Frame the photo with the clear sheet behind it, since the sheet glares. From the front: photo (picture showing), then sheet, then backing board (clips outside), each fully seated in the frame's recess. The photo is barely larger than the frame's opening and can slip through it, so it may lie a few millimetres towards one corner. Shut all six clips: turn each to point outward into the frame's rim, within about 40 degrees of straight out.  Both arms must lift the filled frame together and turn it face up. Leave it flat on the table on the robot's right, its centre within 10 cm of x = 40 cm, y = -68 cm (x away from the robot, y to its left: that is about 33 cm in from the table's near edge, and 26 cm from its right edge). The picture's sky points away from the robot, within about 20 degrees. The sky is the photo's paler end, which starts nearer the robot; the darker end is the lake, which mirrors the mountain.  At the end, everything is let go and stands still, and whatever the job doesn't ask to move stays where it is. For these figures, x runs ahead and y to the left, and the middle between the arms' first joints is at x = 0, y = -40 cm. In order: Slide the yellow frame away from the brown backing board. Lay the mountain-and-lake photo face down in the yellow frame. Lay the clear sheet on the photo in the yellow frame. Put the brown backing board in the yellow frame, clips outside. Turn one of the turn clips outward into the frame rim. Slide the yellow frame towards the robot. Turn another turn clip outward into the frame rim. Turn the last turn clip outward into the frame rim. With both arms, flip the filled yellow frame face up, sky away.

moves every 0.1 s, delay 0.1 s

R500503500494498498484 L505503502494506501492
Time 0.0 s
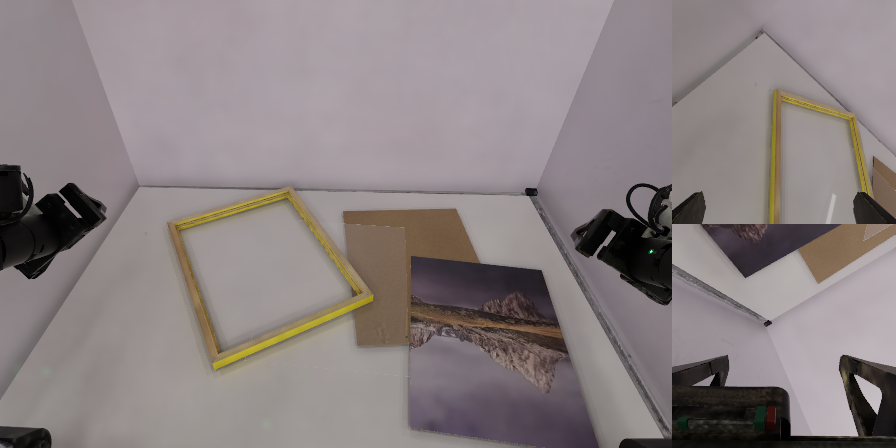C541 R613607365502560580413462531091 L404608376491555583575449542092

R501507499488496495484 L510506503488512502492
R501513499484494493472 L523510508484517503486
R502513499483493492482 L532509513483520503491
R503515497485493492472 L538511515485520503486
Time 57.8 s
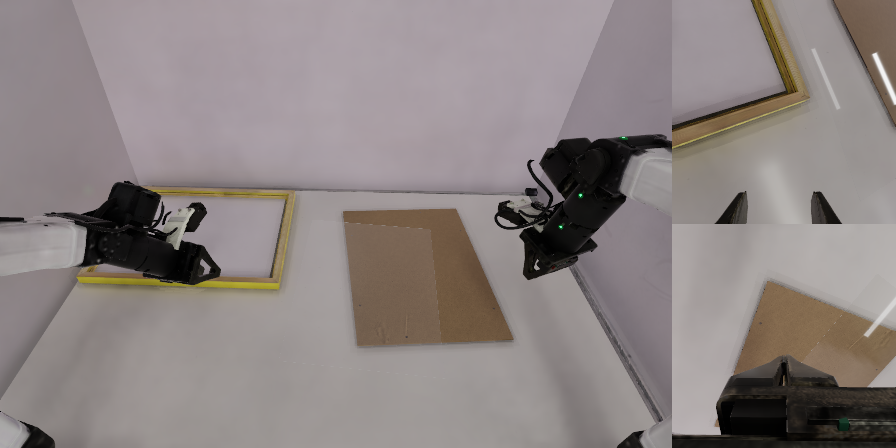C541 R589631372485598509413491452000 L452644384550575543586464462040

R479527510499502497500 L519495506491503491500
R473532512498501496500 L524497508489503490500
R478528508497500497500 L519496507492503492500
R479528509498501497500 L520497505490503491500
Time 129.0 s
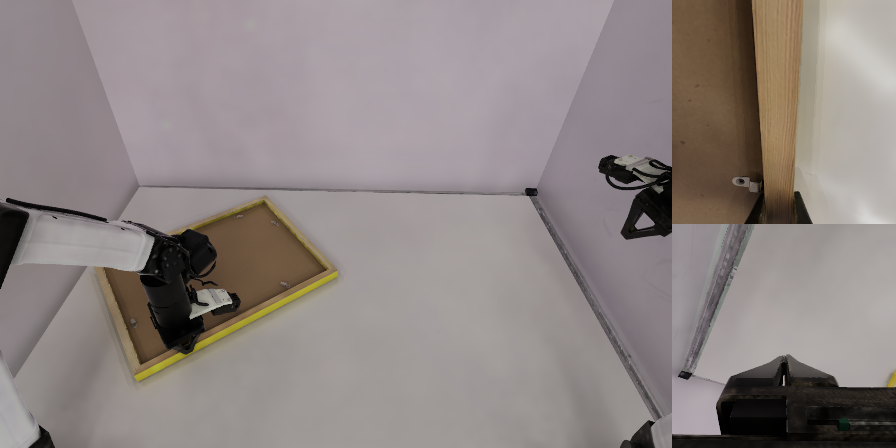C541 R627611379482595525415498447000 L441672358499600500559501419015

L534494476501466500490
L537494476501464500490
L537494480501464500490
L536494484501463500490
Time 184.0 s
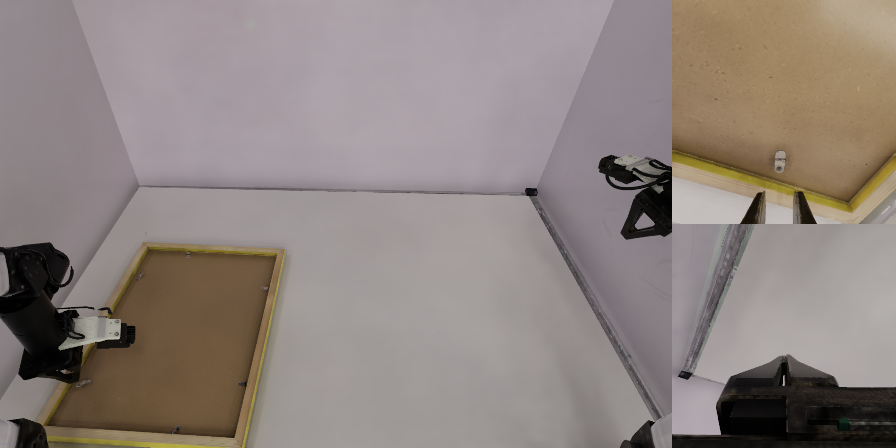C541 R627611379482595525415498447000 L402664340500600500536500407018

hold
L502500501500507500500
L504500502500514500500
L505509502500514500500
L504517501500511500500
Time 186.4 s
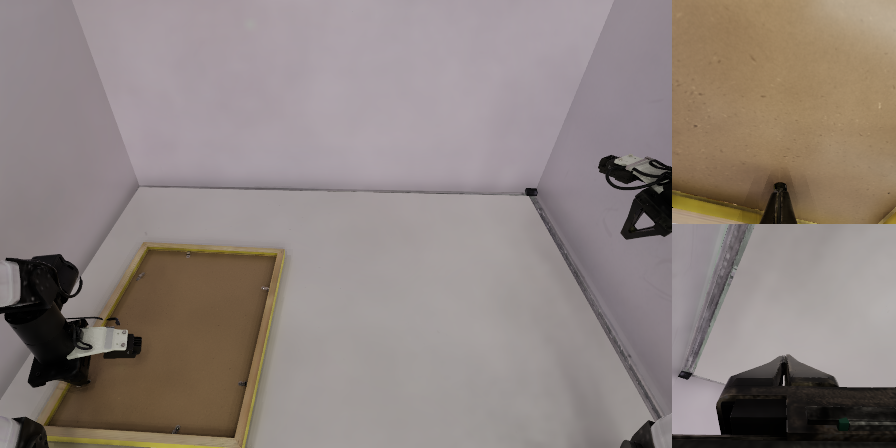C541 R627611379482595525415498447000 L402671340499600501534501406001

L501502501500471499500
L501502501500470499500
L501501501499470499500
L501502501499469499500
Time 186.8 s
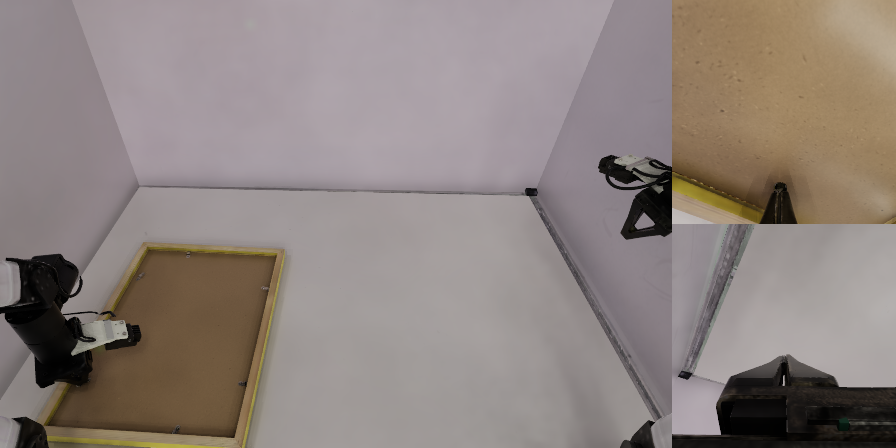C541 R627611379482595525415498447000 L401671341498600501555502417001

L500502501499469498500
L500501500499469498500
L500501500499470498500
L501501501499470498500
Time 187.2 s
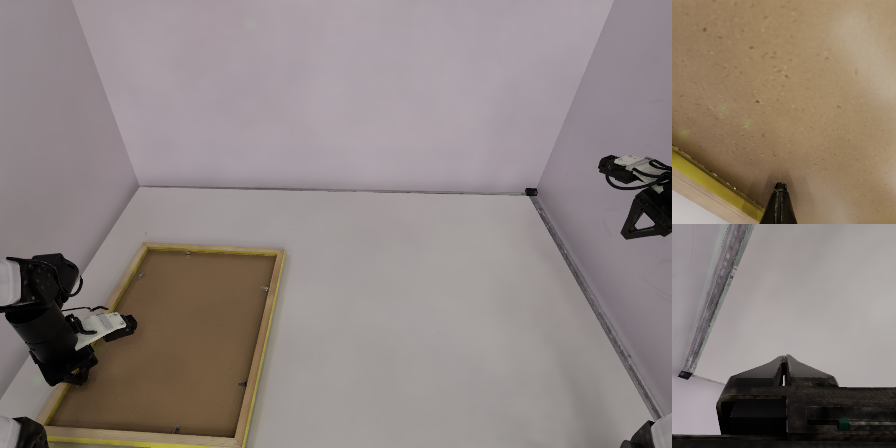C541 R627611379482595525415498447000 L400671342497600501574503433001

L501501500499469498500
L501501500499469497500
L501501500500468497500
L501501500499468497500
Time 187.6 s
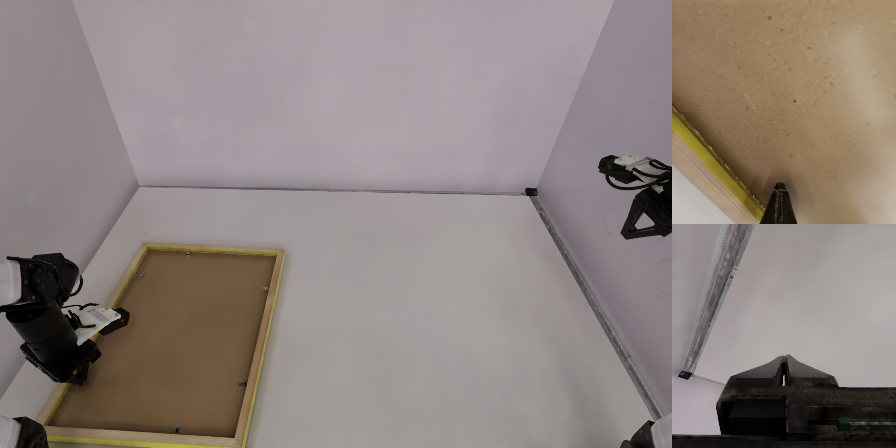C541 R627611379482595525415498447000 L399671342496600501588504453001

L501501500499468497500
L500501500499473497500
L501501500499479497500
L501501500499485497500
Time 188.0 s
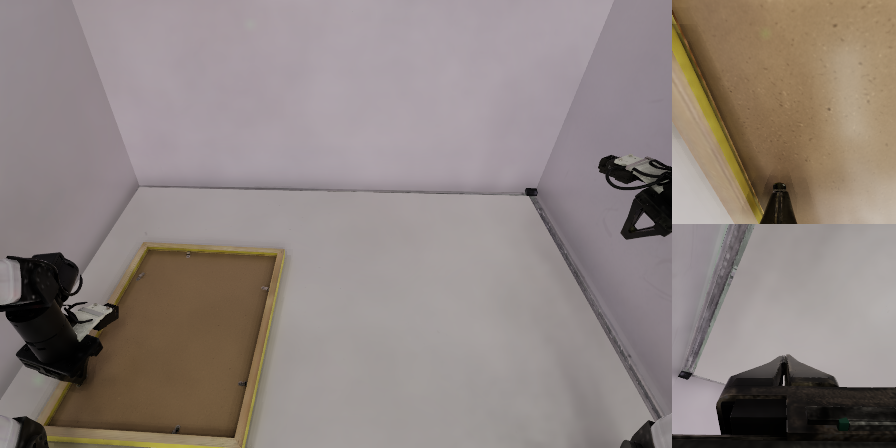C541 R627611379482595525415498447000 L399671342496600501597504474001

L501501500499490497500
L502501500499494497513
L503500500499498497513
L504495499499498497509
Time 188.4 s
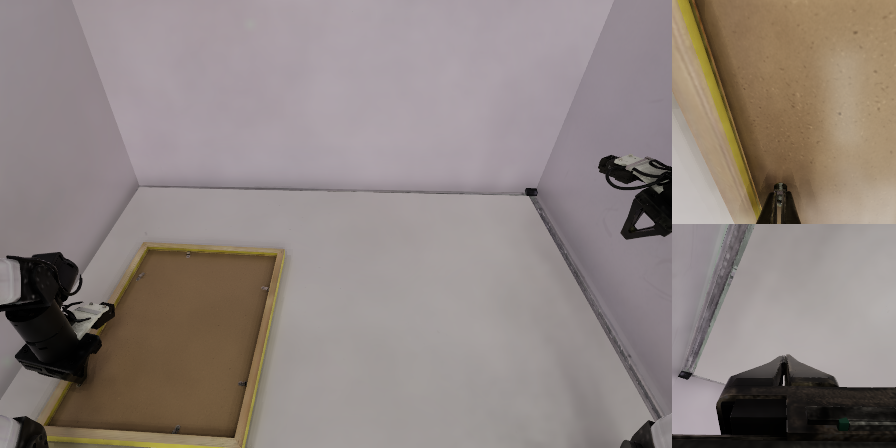C541 R627611379482595525415498447000 L398671342496600500598504480009

L503488499500498498500
L498479501501494499520
L494470502501490499520
L494472505502490499513
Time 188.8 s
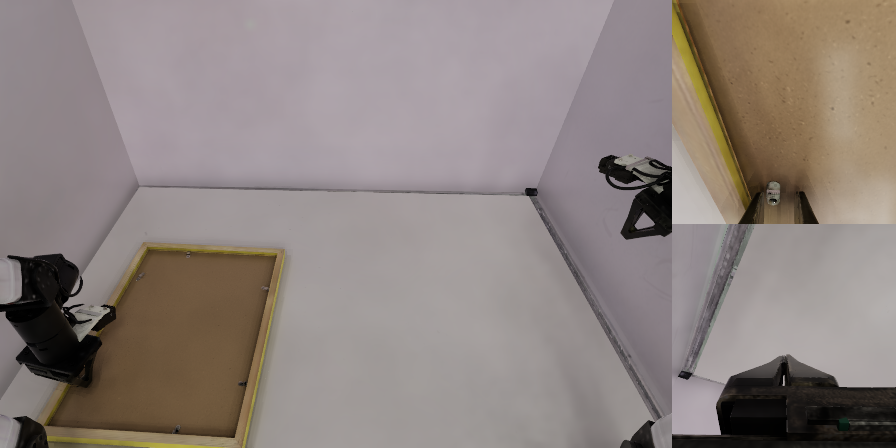C541 R627611379482595525415498447000 L399671340498600498598502481026

L493477507503491500500
L495485505502493500500
L496488504502495500500
L496488506503495500500
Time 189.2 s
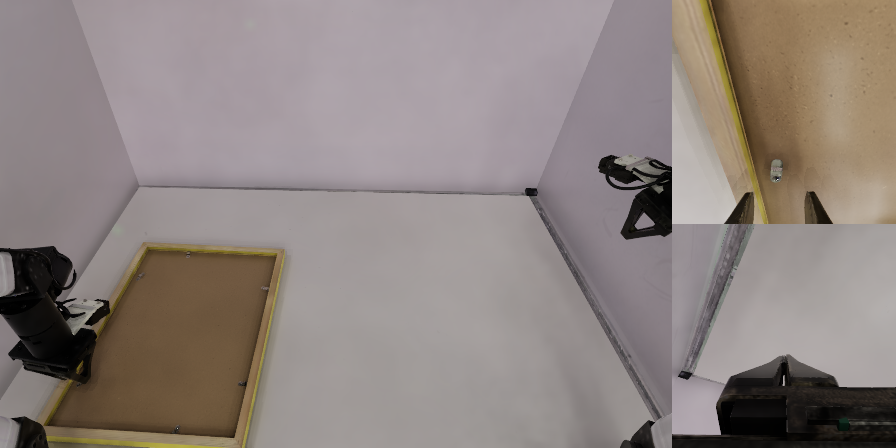C541 R627611379482595525415498447000 L399667340499600498599501484033

L496488507503495500500
L496489507503496500500
L497492506503497500500
L499497502
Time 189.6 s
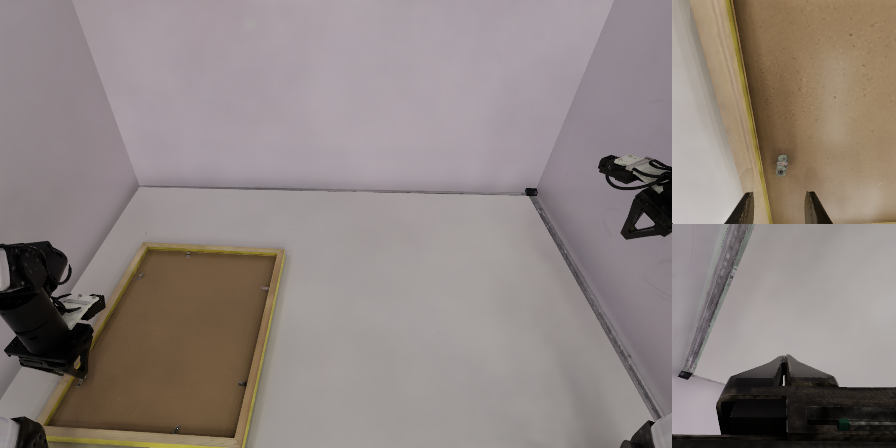C541 R627611379482595525415498447000 L398665342499600500599501488033

hold
hold
hold
hold
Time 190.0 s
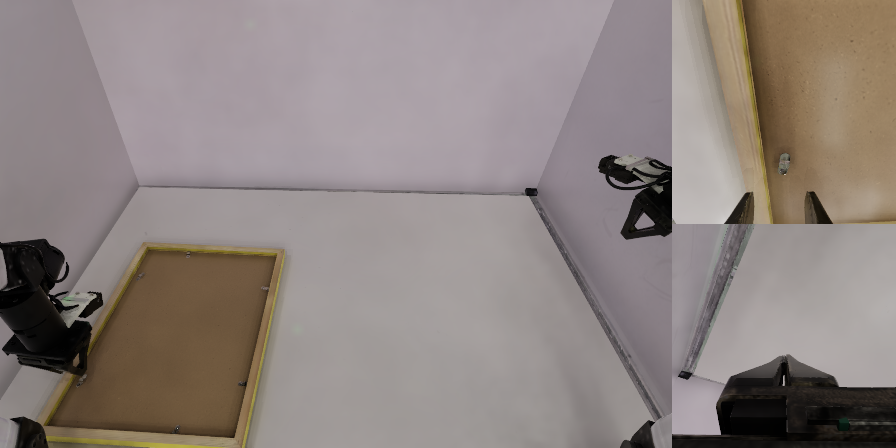C541 R627611379482595525415498447000 L398664342499600500599501489033

L494501503500497500522
L489500506499493500522
L489506505499493500514
L493512504499496500500
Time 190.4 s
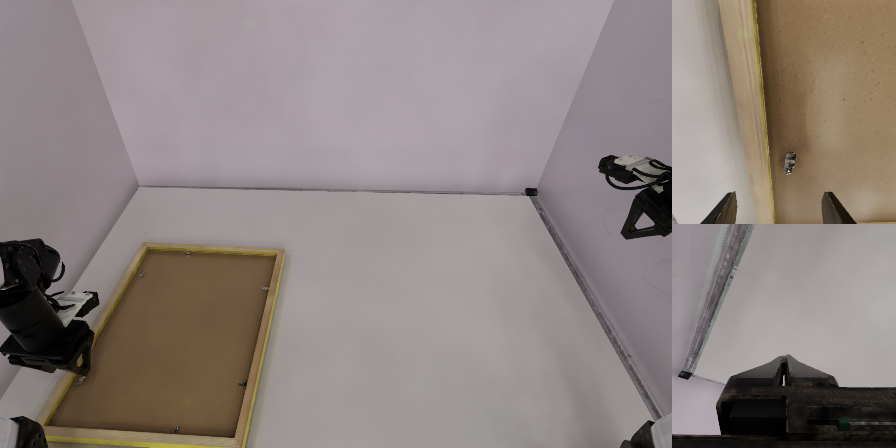C541 R627611379482595525415498447000 L396664342499600500600501493054

L498518502
L499520501
L500521498
L501521496
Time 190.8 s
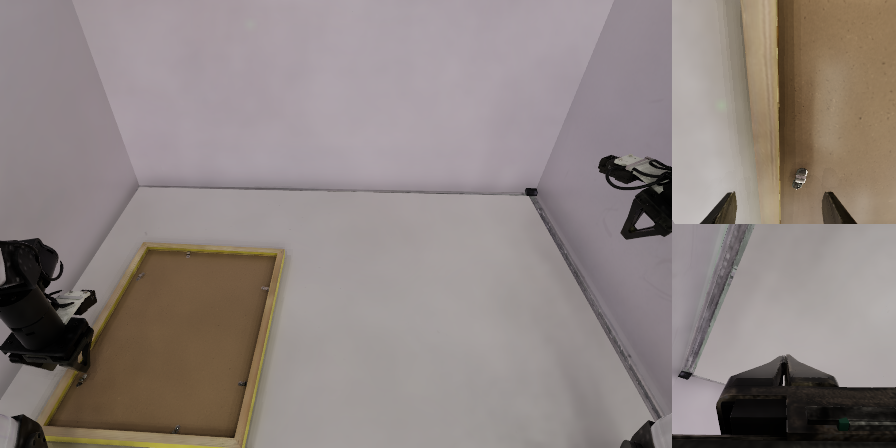C541 R627611379482595525415498447000 L395666344499600501600501495054

L501519496
L501516496
L501512495
L501510495
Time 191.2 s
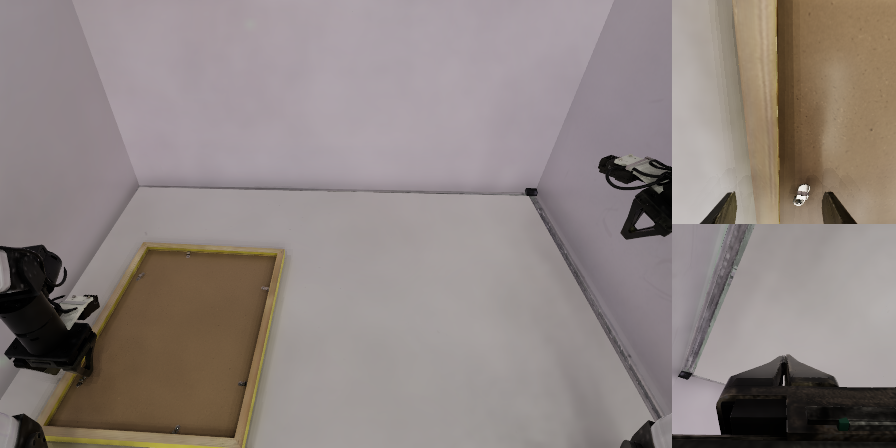C541 R627611379482595525415498447000 L394669344499600501600501495054

L501509494
L500509494498500500487
L499509493497500500487
L497508494497500500475
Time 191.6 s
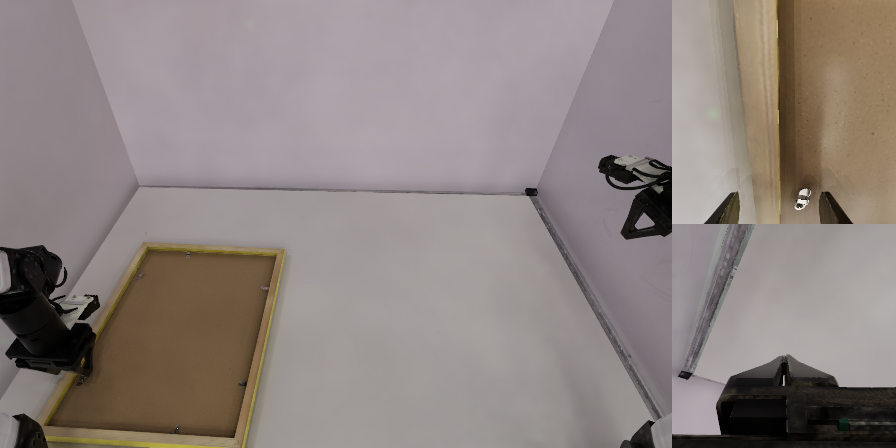C541 R627611379482595525415498447000 L394670344499600501600501495046

L495505497498500500483
L494502499499500501473
L495502499499501500483
L497502499499502500490
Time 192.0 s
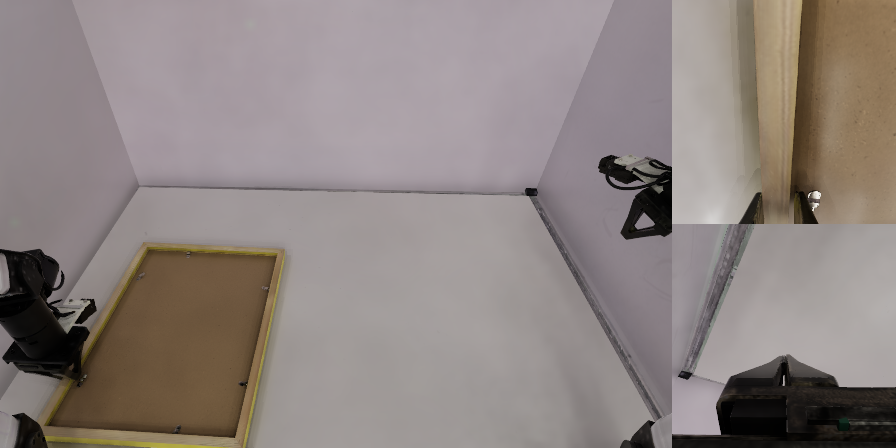C541 R627611379482595525415498447000 L393671343498600500600502498020

L499502499499502499494
L499502499499502500494
L498502499499501500494
L498502499499501500504
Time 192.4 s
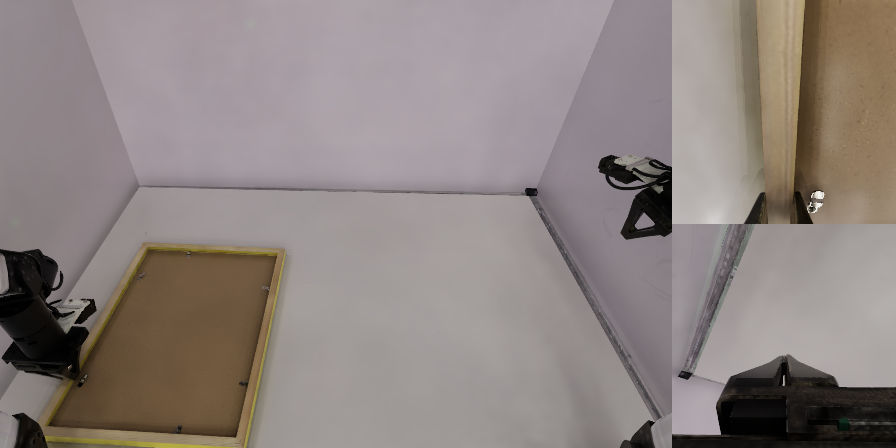C541 R627611379482595525415498447000 L393671343499600500600501497015

L499502499
L499502499
L499502499
L499502499
L499502499
L499498499499501500514
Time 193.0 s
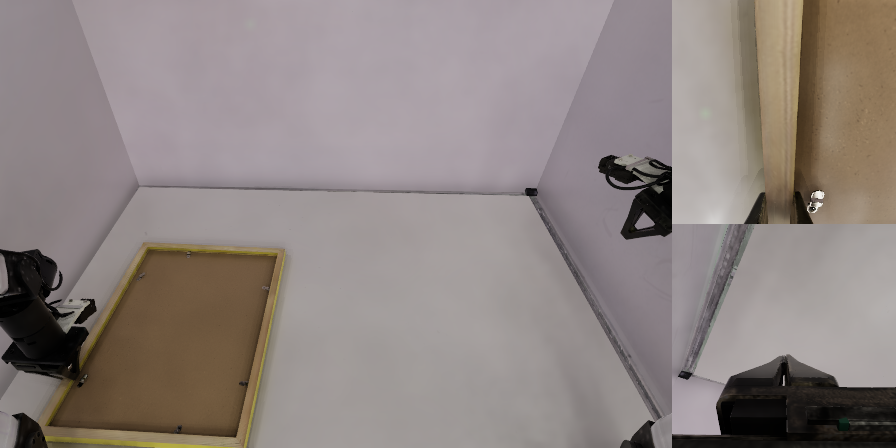C541 R627611379482595525415498447000 L393671343499600500600501496015

L499495499499501500506
L499489499
L499482500
L499482502
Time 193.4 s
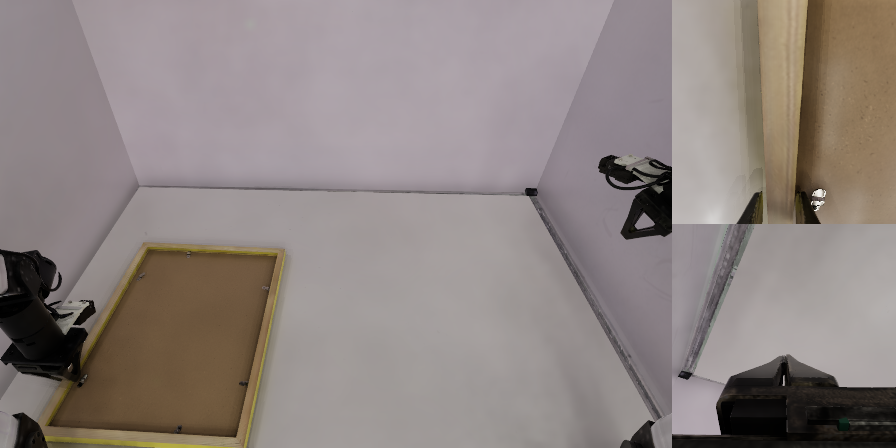C541 R627611379482595525415498447000 L393671342500600499600500497022

L498484505
L501489503502501501516
L503492502502501501516
L504493501502501501526
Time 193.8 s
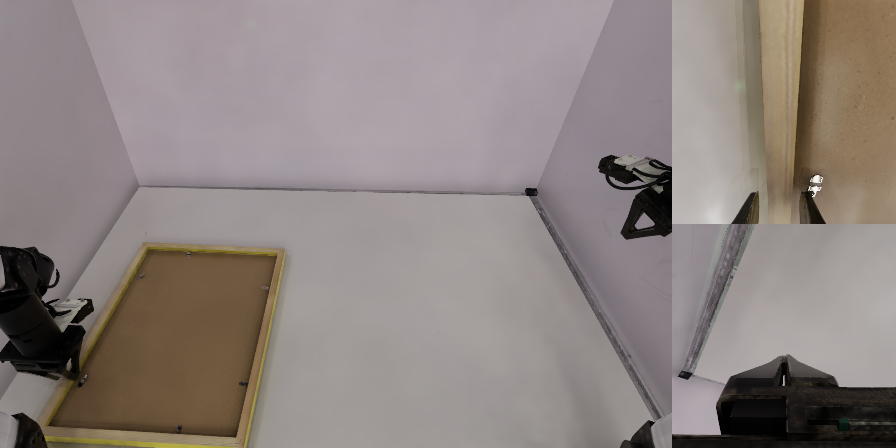C541 R627611379482595525415498447000 L393669342500600498600500497031

L506493500503501501516
L506499500502501501511
L505505499
L505509498
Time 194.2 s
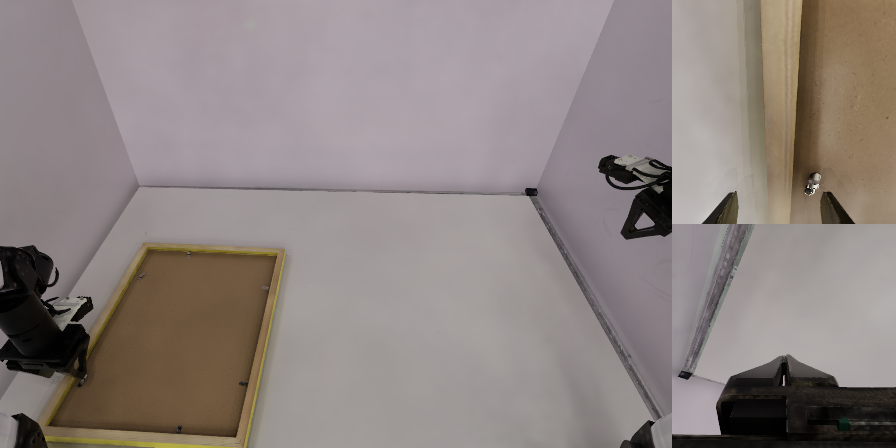C541 R627611379482595525415498447000 L393668342499600499600501497052

L504510499
L503510501
L503507501
L503504501
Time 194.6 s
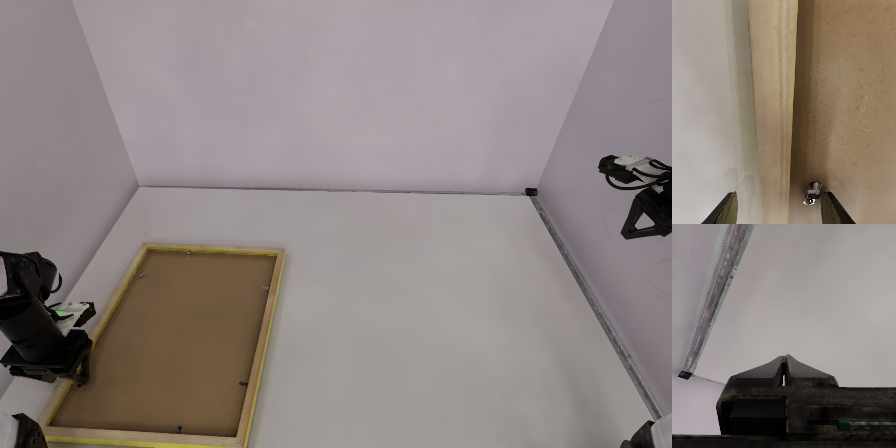C541 R627611379482595525415498447000 L393671342499600499600500497052

L503501501
L503501500
L502501500500501501487
L500500500500501501487
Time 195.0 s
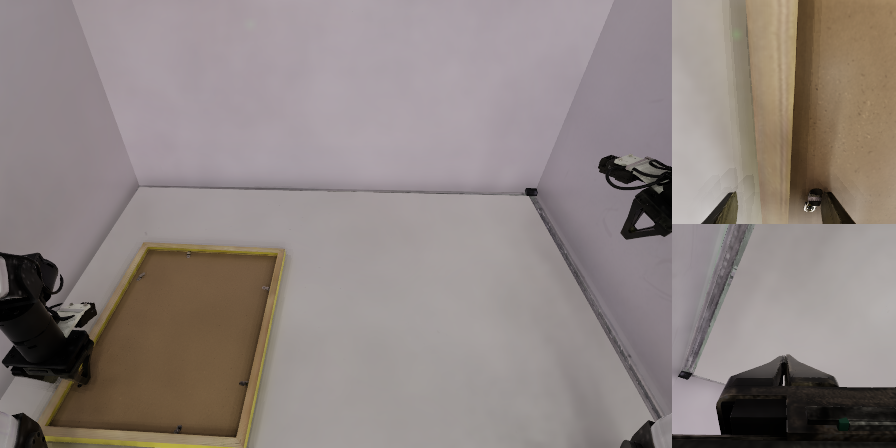C541 R627611379482595525415498447000 L394672342499600499600501497051

L498500500500500501475
L495500500500500501484
L493500500500500502474
L492500500500500502478
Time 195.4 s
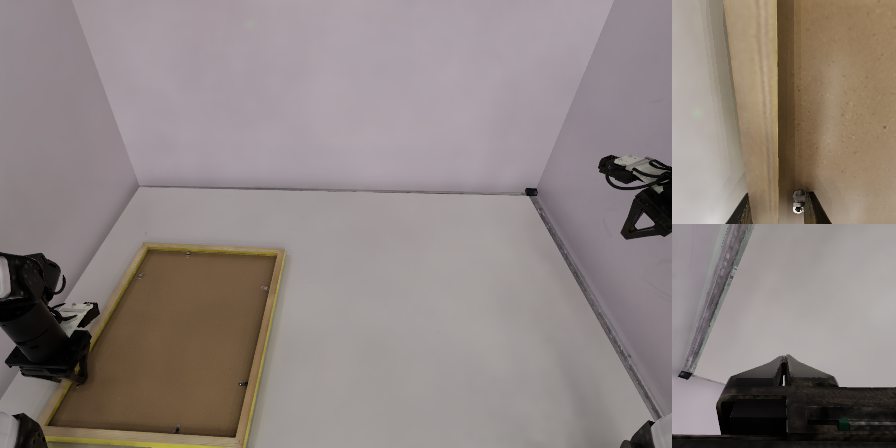C541 R627611379482595525415498447000 L395672342501600500600499496031

L492500500500500502479
L493500500500500501479
L492500500
L493500500
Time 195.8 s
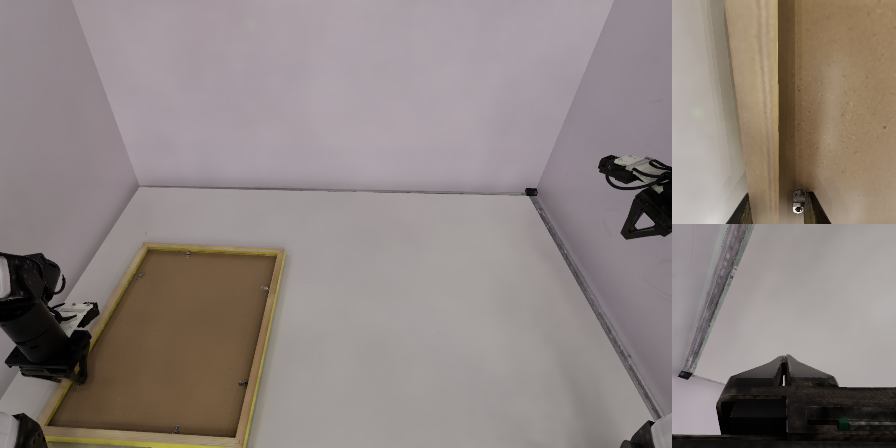C541 R627611379482595525415498447000 L395672342501600500600499496031

L493500500
L493500500
L493500500
L493500500
L493500500
L493500500
L494500500
L495500500
L495500500
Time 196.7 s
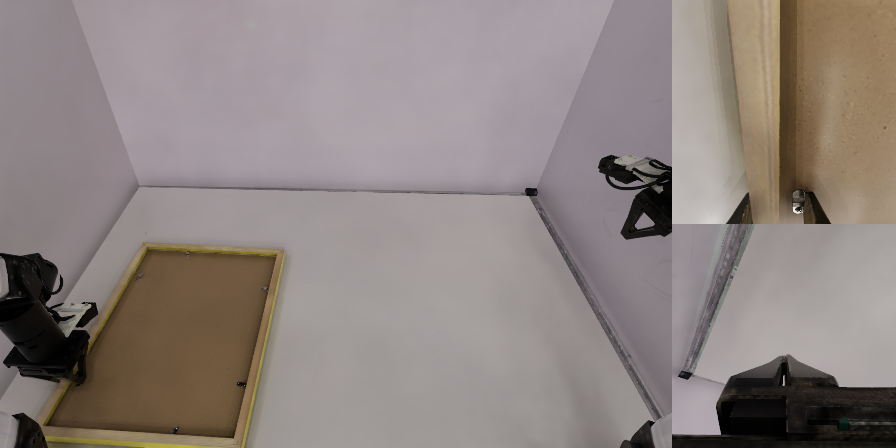C541 R627611379482595525415498447000 L394672342501600500600499497031

L497498499500501502514
L500496499500501502512
L500494499499501502512
L501492499
